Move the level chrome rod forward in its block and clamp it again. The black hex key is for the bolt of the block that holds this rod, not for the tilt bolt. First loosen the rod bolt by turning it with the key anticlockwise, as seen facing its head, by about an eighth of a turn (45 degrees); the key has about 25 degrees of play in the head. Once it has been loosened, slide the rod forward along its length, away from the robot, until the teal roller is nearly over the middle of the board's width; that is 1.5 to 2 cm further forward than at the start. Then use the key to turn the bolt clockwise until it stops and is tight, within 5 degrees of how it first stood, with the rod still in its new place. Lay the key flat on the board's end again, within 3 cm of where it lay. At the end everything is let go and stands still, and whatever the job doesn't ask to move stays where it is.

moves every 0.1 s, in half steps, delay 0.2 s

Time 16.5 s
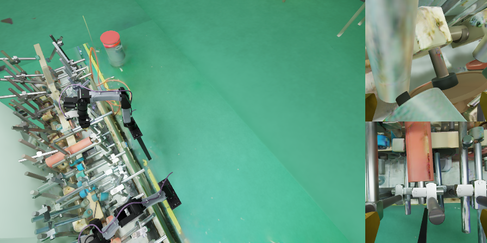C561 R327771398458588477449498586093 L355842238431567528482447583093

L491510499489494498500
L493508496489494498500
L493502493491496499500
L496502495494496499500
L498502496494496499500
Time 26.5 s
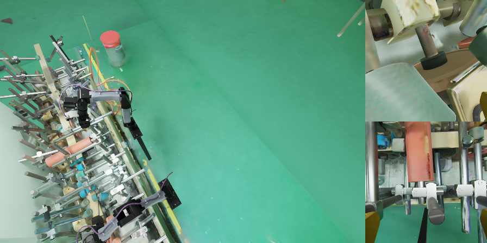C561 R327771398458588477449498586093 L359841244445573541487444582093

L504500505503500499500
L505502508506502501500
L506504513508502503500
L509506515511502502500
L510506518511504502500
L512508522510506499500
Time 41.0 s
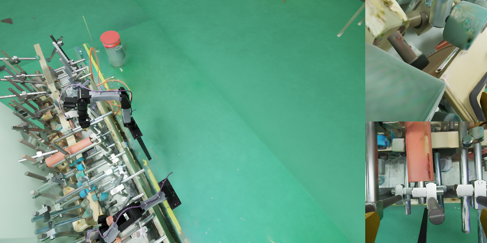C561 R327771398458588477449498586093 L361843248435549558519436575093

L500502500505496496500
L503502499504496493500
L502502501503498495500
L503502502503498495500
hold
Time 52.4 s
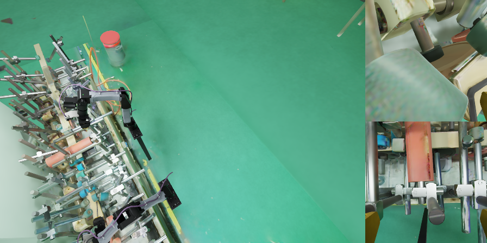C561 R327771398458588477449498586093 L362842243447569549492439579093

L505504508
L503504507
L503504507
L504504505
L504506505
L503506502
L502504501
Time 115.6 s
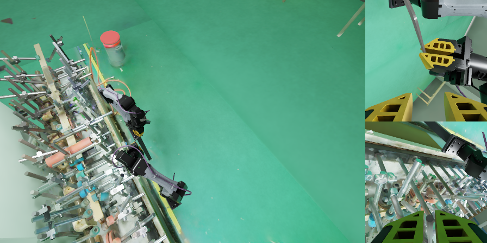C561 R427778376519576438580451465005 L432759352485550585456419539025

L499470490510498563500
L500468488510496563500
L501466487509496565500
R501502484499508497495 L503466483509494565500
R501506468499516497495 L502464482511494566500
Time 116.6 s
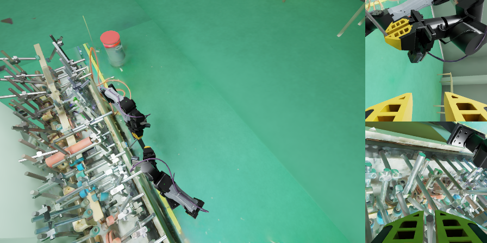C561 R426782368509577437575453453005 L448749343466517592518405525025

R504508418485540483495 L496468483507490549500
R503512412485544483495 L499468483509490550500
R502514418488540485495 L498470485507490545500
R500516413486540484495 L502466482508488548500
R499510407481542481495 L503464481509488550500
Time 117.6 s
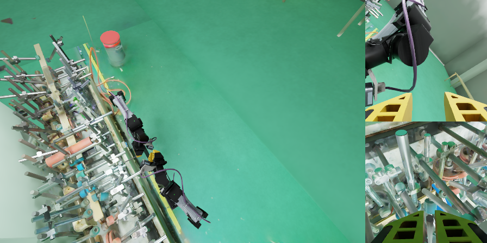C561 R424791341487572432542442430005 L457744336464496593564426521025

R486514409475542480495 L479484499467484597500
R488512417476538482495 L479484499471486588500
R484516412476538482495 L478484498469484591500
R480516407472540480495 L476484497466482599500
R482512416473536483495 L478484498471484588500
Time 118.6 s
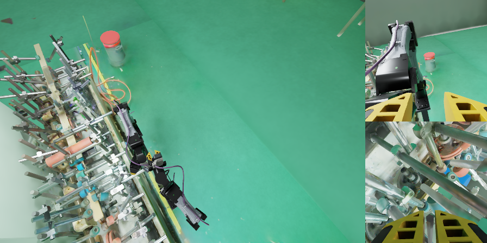C561 R417801315469563429504426433005 L456744336463497593591522537025

R471514423470532484495 L479486499471486588500
R471514430471530486495 L479486499472486586500
R477510438472528487495 L479486499473486580500
R482508446474524488495 L482486498477488575500
R482506453478522491495 L482486498480488565500
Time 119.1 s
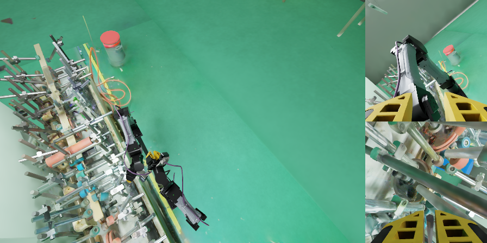C561 R412805305462558428489420442005 L456743336463498593569566529025

R484504462481518493495 L482486498487488551500
R485504464484516492495 L484486499486490548500
R485506467484514492495 L484486499485490550500
R485510467485516493495 L484486499485490554500
R484514466484516495495 L484486499484490556500
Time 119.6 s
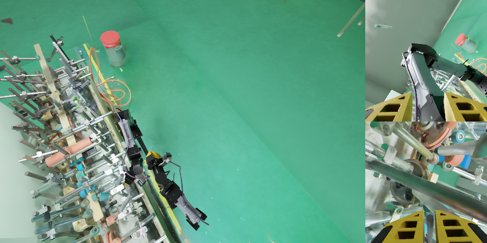C561 R410805300459554427483416448005 L456743336462498592546587520025

R485514467484516495495 L483486501484488556500
R488512471487512494495 L484486499490490543500
R489506476489512495495 L484486499495490530500
R491504478489510495495 L478486498500488519500
R494506480490508496495 L479486499503490514500
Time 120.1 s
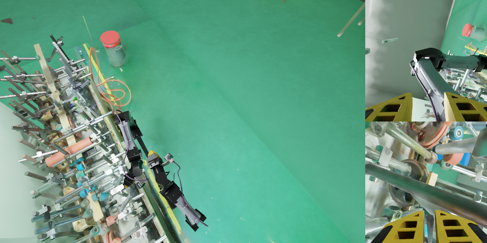C561 R409807298457553427480415451005 L456743336462498593523597511025

R493508481490508496495 L481486497503490511500
R492510483490508496495 L482486498504490509500
R492508486492508497495 L486488500503494507500
R496502491494506499495 L489494503502496504500
R499498494 L492498502
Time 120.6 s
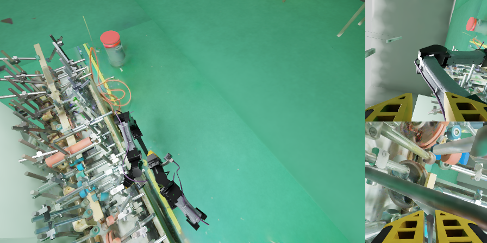C561 R408808296456551426478414454005 L455742335460496591518598512025

R499496497 L493502503
L496502502
L496504502
L498504503
L496504502
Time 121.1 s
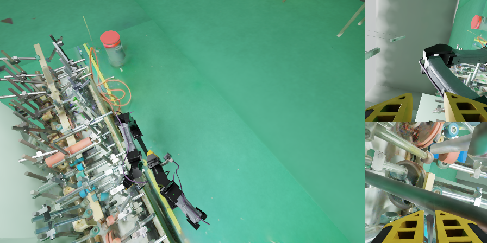C561 R408807295455550426477413456005 L454741335459494591516598513025

L498504503
L498504503
hold
hold
hold
hold
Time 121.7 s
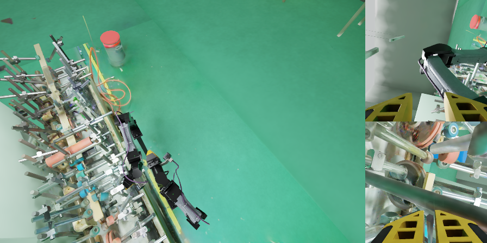C561 R408807295455550426477413456005 L454741336459495591516598513025

R501508503
R501512503
R501518503
R501522503
R500528504
R500536507
R499542509
R498544511506498501495
R498544511506498501495
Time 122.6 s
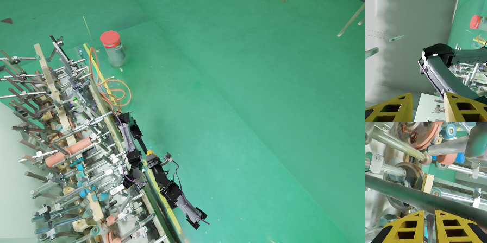C561 R408808295455548425476413458005 L454741336459495591516598513025

R498542511
R499544509
R499542509
R499542509
R499540509
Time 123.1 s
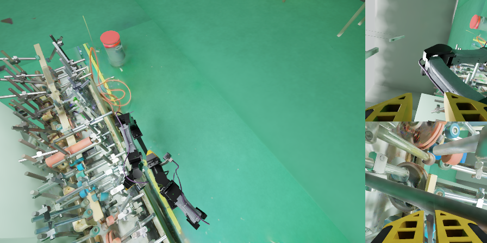C561 R408811295455549425476413458005 L454741336459495591516598513025

R499540509
R498542511
R498538511506498501495
R498534511506498501495
R499528509
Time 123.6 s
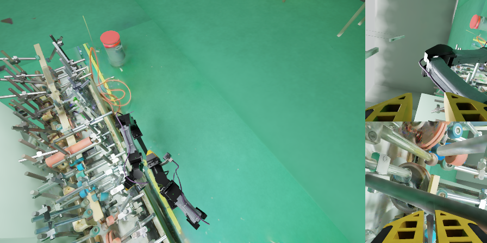C561 R408814295455549425476413458005 L454741336458495591516598513025

R499528509
R498528511506498501495
R498528511506498501495
R499526509506498501495
R500516504
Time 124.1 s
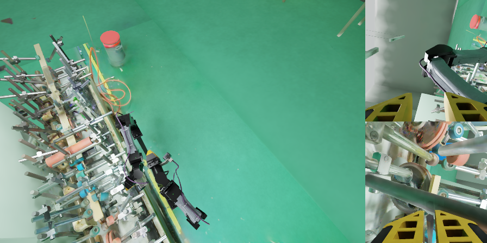C561 R408815296455549425476413457005 L454741336458495591516598513025

R502506501
hold
hold
hold
hold
hold
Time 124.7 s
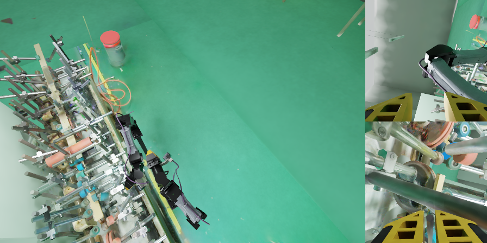C561 R408817296455550426477413456005 L454741336458495591517598513025

R499504502
R499506502
R497510501
R497508498
R496510500
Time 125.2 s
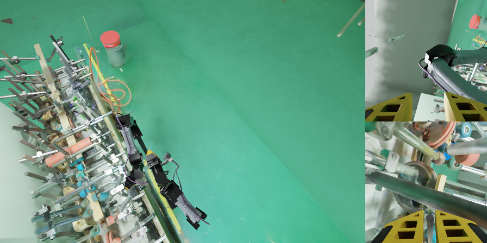C561 R407818297455550426477414455005 L454741336458495591517598513025

R493512500
R490512501
R489512503
R492512502502502504495
R493514500503502507495
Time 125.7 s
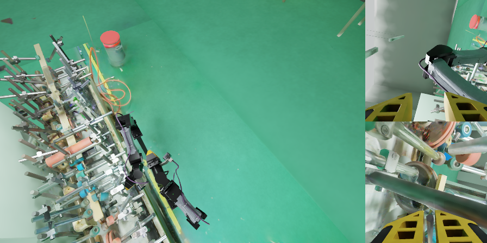C561 R407819297456550425477413456005 L454741336458495591517598513025

R494516501504502509495
R497520501503502514496
R497522501504504517495
R498522499504504517495
R498522499504504517496
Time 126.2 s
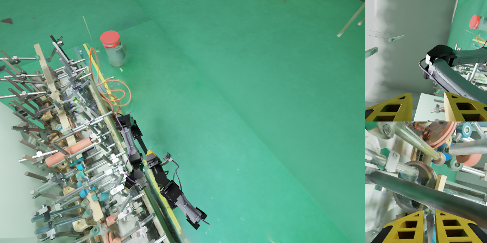C561 R407820297454549426481413455005 L454741336458495591517598513025

R498520499504504517495
R498520499505504515495
R501518498505504515495
R501516498505504515495
R501516498504504517495
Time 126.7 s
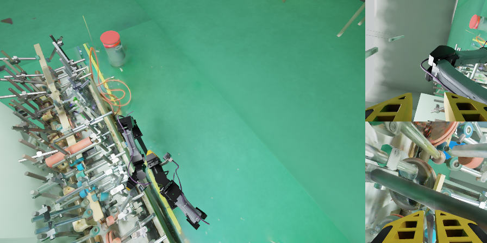C561 R408823296450546426488412454005 L454741336458495591517598513025

R501510498503504511495
R499508497502504508495
R498504499
R498504499
R498504499
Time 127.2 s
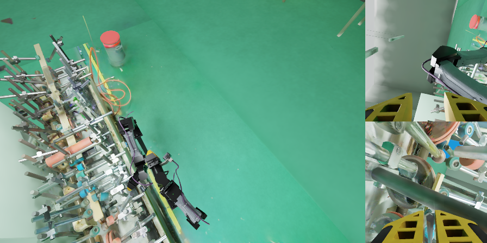C561 R408824296448544426493412453005 L454741336458495591517598513025

R498504499
hold
hold
hold
hold
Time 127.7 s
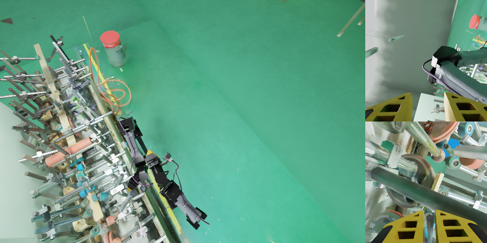C561 R409825296446542427494412453005 L454741336458495591517598513025

hold
hold
hold
R500500512501488498495
R502498523501474498495
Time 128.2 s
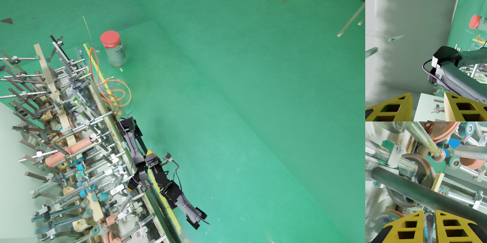C561 R409825296446543427494412453005 L454741336458495591517598513025

R505498534501462498495
R504496538501454498495
R502498539501452498495
R502498539501452498495
R499498539501452498495
R499498539501450498495
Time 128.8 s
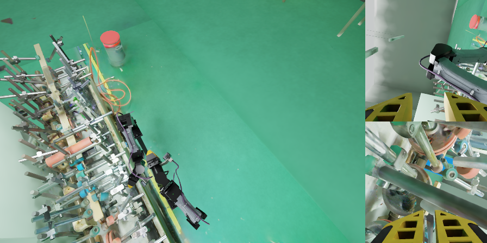C561 R409825302465542416506412453005 L454741336458495591517598513025

R496498540501450498495
R493498541501450498495
R492498540501450498495
R490500539500448500495
R487500539500448500495
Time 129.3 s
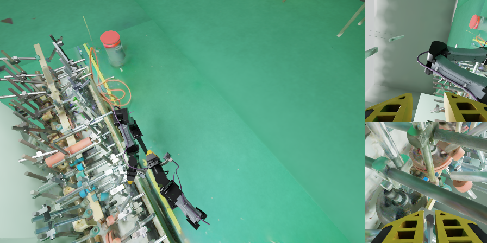C561 R408824308490544411517412455005 L454741336458495591517598513025

R487500539500448500495
R487500536500450500495
R487500532497456501495
R486500529497462501495
R490500524496474502495
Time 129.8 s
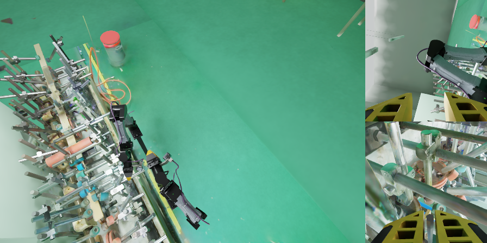C561 R406824314517544412527412461006 L454741336458495591517598513025

R488498523498478503495
R485498524497478505495
R484498525497476505495
R482498524497476505495
R486496519497484505495
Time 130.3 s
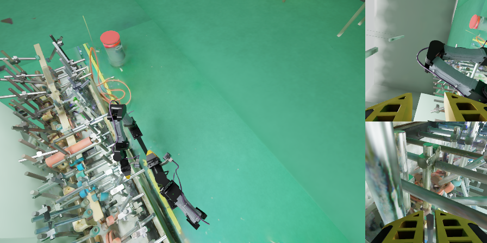C561 R405825316530544415531412465005 L454741336458495591517598513025

R489496517497490505495
R491496514497496505495
R491496511497498505495
R491496511
R491496511
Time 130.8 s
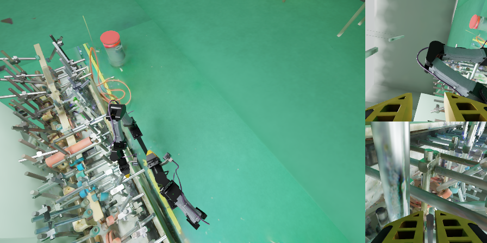C561 R404825317536544418534412468005 L454741336458495591517598513025

R494496510
R494496510
R495494508
R495494508
R496494507
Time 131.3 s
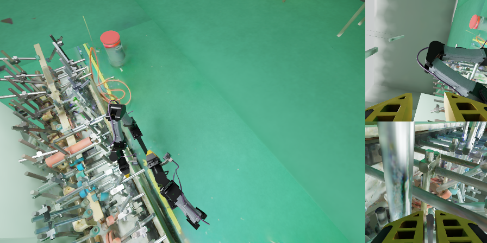C561 R403825318537544418535412469005 L454741336458495591517598513025

R494494506 L493530500493496500529
R496494507 L485558498485492502529
R496494507 L479582499478488501515
R496494507 L476604497471486501500
R494494506 L476606492470486502500
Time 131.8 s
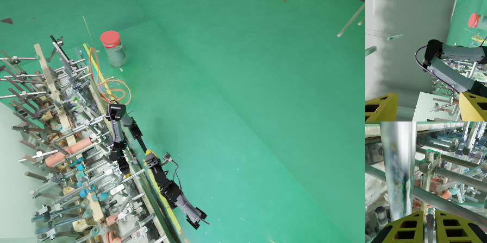C561 R403825318537544418536412469006 L452746336456499590518598509053

R494494506 L476602490471486505500
R496494507 L476602490471486505500
R496494507 L476602490469486504500
R497492505 L476600490469486504500
R497494505 L477600488469488504500
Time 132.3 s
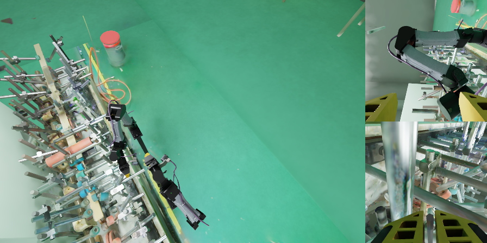C561 R403825318537544418536412469006 L447763336449515585519598494053

R497494505 L478602486470488502500
R497492505 L478598486470488502500
R497492505 L478598486470488502500
R497492505 L477598483470488502500
R497492505 L479596484470490502500
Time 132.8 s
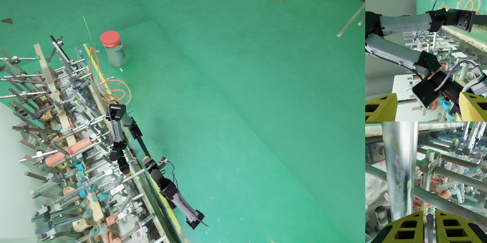C561 R403825318537544418536412469006 L443781335443530576522595479053

R497492505 L480598483470490502500
R497492505 L480598483471490501500
R497492505 L482594484471490501500
R497492505 L482592484473490502500
R497494505 L482592484473490502500
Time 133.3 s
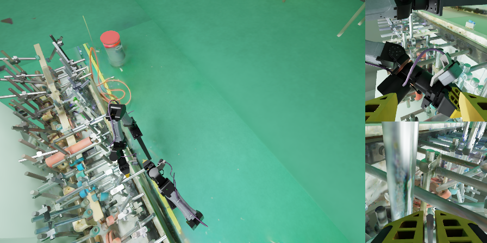C561 R403825318537544418536412469006 L438799332439545565528589464053

R497492505 L480592483473490502500
R497492505 L479578484476492504500
R497492505 L480564490481494504500
R497492505 L481552493485494505500
R497494505 L484542495487496506500
